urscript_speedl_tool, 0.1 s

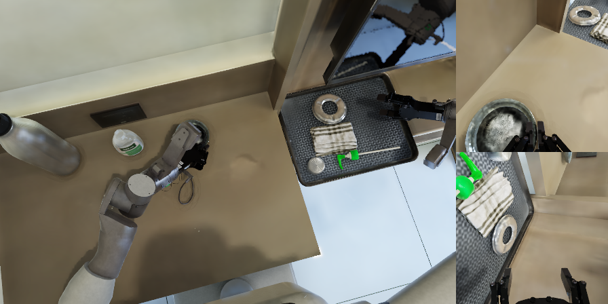R 405 877 360, -83 45 32, -42 -89 17, 69. L -64 922 262, 53 62 57, 74 0 -68, 6. Camera 1022, 0 97 26, 100 0 0

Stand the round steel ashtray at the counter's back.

speedl(in_tool([0.000, 0.000, 0.000, 0.00, 0.00, 0.00]), a=5) # right
rq_move(0) # right
speedl(in_tool([-0.029, 0.000, 0.026, 0.00, 0.00, 0.00]), a=5) # left
rq_move(255) # left
